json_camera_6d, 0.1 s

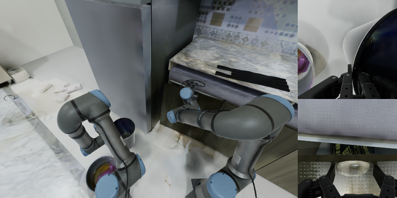R 348 -43 1094, 38 -3 92, 87 33 -35, 72. L -327 360 1214, 15 54 83, 55 -74 39, 9. Camera 1410, -2 -70 -72
{"right": {"position": [0.348, -0.043, 1.094], "rotation": [0.298, -0.942, -0.152, 0.874, 0.334, -0.352], "gripper": 0.072}, "left": {"position": [-0.327, 0.360, 1.214], "rotation": [-0.823, -0.395, 0.407, 0.548, -0.740, 0.390], "gripper": 0.009}}

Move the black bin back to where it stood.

{"right": {"position": [0.359, -0.057, 1.108], "rotation": [0.345, -0.923, -0.172, 0.830, 0.386, -0.403], "gripper": 0.072}, "left": {"position": [-0.327, 0.346, 1.199], "rotation": [-0.823, -0.394, 0.409, 0.548, -0.741, 0.389], "gripper": 0.000}}
